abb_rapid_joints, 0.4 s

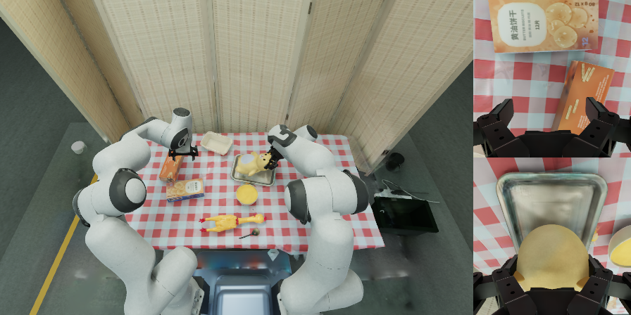R joints 10 25 -7 -114 49 135 22, 619 -120 128, 9 51 -86, -99 15 -1, 74. L joints 52 34 -55 -109 41 117 103, 597 314 151, -8 14 -99, -16 97 16, 85. Camera -83 10 1198, 56 2 -83, 4 -100 0
T_ROB_R: MoveAbsJ [10.4,24.5,-6.8,-113.7,49.4,134.6,21.8], vmax, fine, tool0;
T_ROB_R: g_MoveTo 73.6;
T_ROB_L: MoveAbsJ [52.2,33.7,-55.3,-108.5,41.0,117.3,103.0], vmax, fine, tool0;
T_ROB_L: g_MoveTo 84.9;

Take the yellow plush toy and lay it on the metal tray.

T_ROB_R: MoveAbsJ [9.5,28.5,-5.9,-112.1,51.1,136.2,19.3], vmax, fine, tool0;
T_ROB_R: g_MoveTo 33.8;
T_ROB_L: MoveAbsJ [54.0,35.3,-51.1,-110.8,49.2,125.0,112.7], vmax, fine, tool0;
T_ROB_L: g_MoveTo 85.0;
